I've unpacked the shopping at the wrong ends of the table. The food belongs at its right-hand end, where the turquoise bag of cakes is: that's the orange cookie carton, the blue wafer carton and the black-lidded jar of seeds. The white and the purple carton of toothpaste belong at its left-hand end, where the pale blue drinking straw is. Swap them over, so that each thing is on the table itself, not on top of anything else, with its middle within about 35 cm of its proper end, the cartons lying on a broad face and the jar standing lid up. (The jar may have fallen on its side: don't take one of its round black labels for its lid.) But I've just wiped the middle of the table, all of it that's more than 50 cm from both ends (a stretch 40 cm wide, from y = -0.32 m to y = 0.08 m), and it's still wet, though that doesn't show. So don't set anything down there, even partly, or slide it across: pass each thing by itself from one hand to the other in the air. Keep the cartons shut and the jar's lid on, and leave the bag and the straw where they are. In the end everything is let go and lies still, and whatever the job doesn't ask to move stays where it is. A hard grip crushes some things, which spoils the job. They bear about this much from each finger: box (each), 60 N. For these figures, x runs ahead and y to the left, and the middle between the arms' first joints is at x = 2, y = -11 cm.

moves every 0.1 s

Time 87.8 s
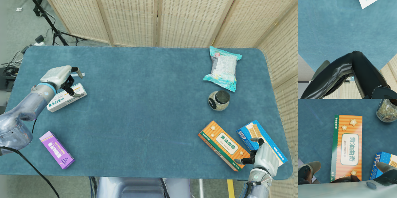C570 R595678265468589533570499572096e608607201 L432658324550587500498500600071e386588233

hold
hold
hold
hold
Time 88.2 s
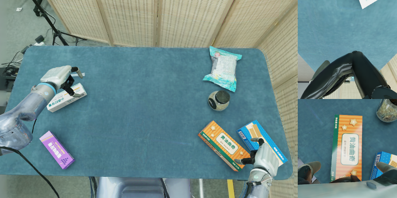C570 R595678265468589532570499572096e608607201 L432658324550587500498500600071e386588233

hold
hold
hold
hold
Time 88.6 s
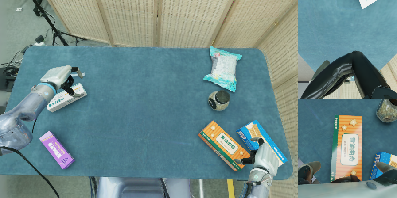C570 R595678265468589533570499572096e608607201 L432658324550587500498500600071e386588233

hold
hold
hold
hold
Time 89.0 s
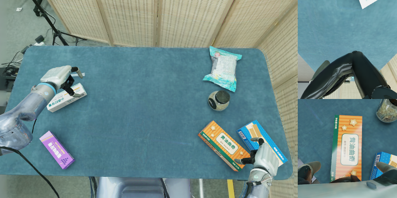C570 R595677265468589533570499572097e608607201 L432658324550587500498500600071e386588233

done
